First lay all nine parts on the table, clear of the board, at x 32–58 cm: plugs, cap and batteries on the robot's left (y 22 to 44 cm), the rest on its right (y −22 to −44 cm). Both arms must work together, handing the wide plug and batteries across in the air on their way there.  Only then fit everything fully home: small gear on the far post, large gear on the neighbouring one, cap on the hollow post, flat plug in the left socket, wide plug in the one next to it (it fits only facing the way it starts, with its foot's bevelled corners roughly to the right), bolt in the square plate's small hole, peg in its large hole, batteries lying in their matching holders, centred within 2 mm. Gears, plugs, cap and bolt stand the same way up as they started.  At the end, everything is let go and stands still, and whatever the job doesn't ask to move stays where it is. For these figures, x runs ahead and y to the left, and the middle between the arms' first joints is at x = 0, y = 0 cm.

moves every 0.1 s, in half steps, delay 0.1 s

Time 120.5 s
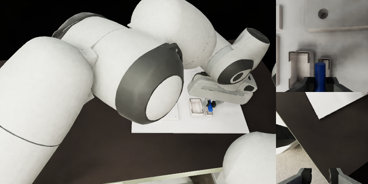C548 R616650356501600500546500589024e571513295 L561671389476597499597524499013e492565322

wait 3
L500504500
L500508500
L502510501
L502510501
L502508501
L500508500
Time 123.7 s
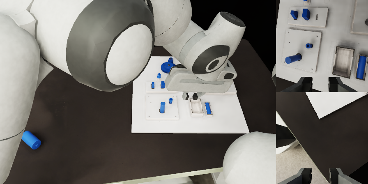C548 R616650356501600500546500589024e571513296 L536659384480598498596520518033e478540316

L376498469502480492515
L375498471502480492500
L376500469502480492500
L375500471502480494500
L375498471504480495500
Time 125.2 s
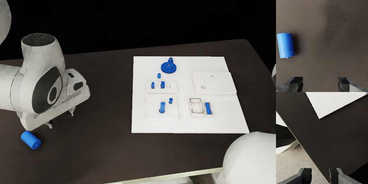C548 R616650356501600500546500589024e571513296 L436659363496600498572504569048e439516298

L392506476502482494500
L421520483501486496500
L442530490501490496500
L472532495501494498500
L489526501
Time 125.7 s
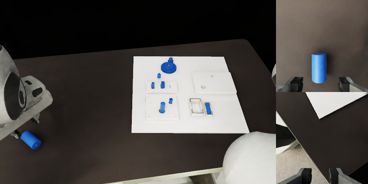C548 R616650356501600500546500589024e571513296 L416664359500600499563501578048e434517300

L501510503
hold
hold
hold
hold
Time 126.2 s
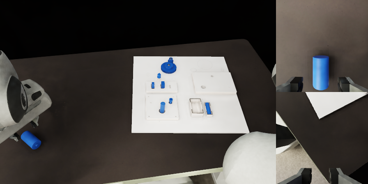C548 R616650356501600500546500589024e571513296 L417665359500600499563501578048e434519304

hold
L500512500
L501526498503498499500
L501546498
L501554498
L501540503
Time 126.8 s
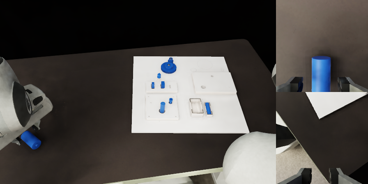C548 R616650356501600500546500589024e571513296 L417671358501600500562500578048e433522309

L499524504
L499508502
L500506500
L500504500500500500489
L500502500500500500489
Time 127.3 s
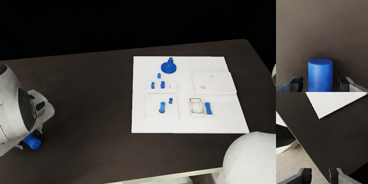C548 R616650356501600500546500589024e571513296 L417675358501600500562499578038e431525315

L498502499500500500484
L500502500499500502489
L500502500499500502490
L500502500500500500491
L500502500500500500491
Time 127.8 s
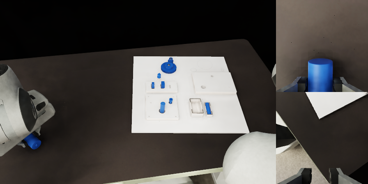C548 R616650356501600500546500589024e571513296 L417675358500600500562500578032e432525315

hold
hold
hold
hold
hold
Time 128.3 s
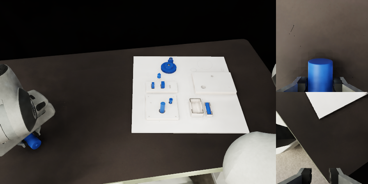C548 R616650356501600500546500589024e571513296 L417675358500600500563500578032e432525314

L500490500
L500478500
L506444502500504500490
L510418501500508500490
L554420509498514499490
L589438516498518499490
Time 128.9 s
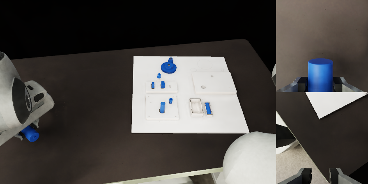C548 R616650356501600500546500589024e571513296 L420662360500600500568499574032e436519304

L620472525498520499490
L619490527500520500490
L617500529500520500490
L618500531500520500490
L618500531500520500490
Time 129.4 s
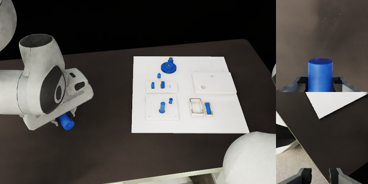C548 R616650356501600500546500589024e571513296 L452658367501600500581499559032e444517299

L616498531497520501490
L619500529497520501490
L620498532500520500490
L618498531500520500490
L614500530500520500490
